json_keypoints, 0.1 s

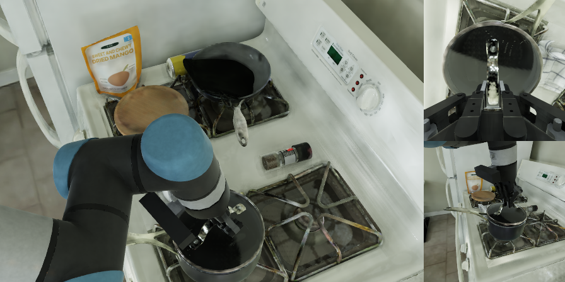R 536 -28 180, 25 11 -96, -32 95 2, 15. Camera 385 -363 866, 23 56 -79, 92 -38 0
{"arm": {"points": [506.5, -41.2, 295.1, 541.4, -44.9, 179.1, 530.4, -12.1, 179.9]}}

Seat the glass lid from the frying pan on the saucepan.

{"arm": {"points": [509.7, -40.9, 284.4, 540.3, -38.3, 167.9, 533.8, -19.0, 168.4]}}
